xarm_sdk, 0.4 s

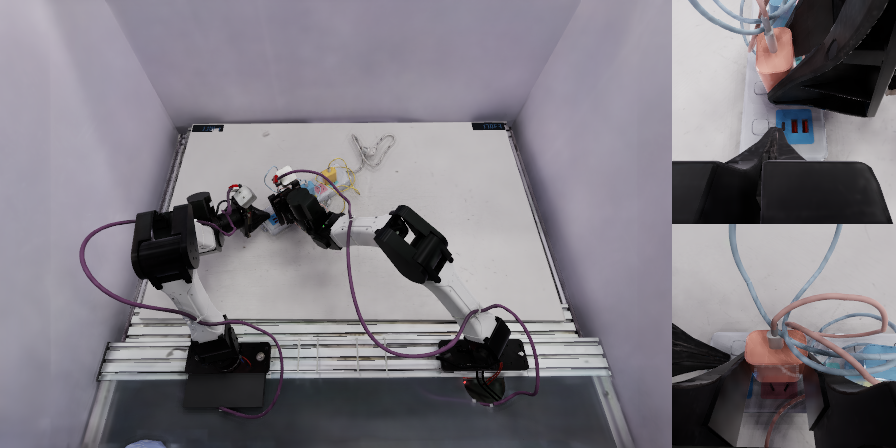R 421 197 64, 75 59 -31, 62 -78 0, 42. L 389 244 49, 58 -77 -27, -80 -61 1, 0. Camera -182 25 946, 51 2 -86, -1 -100 -2
right.set_servo_cartesian([420.6, 197.0, 63.6, 179.6, -72.2, 38.7])
right.set_gripper_position(432)
left.set_servo_cartesian([389.0, 244.3, 48.6, 178.7, -74.4, -51.5])
left.set_gripper_position(0)

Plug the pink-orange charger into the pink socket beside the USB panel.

right.set_servo_cartesian([417.6, 193.5, 53.6, 180.7, -74.9, 37.0])
right.set_gripper_position(0)
left.set_servo_cartesian([381.0, 248.6, 26.3, 169.7, -70.1, -40.9])
